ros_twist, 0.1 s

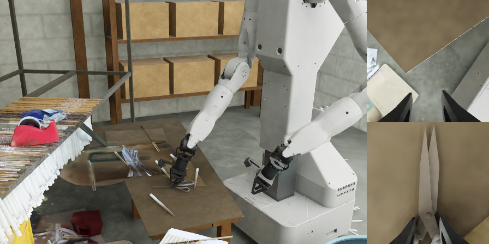R 517 -174 14, 30 -16 -94, -50 -87 -1, 27. L 331 178 104, 30 -41 -86, -81 -59 0, 32. Base. Camera 1299 1187 900, -49 -80 -34, -85 52 0

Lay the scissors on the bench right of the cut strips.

right_twist: {linear: {x: 0.000, y: 0.000, z: 0.000}, angular: {x: 0.00, y: 0.00, z: 0.00}}
right_gripper: {position: 0.000}
left_twist: {linear: {x: 0.000, y: 0.000, z: 0.000}, angular: {x: 0.00, y: 0.00, z: 0.00}}
left_gripper: {position: 0.032}
cmd_vel: {linear: {x: 0.000, y: 0.000}, angular: {z: 0.00}}
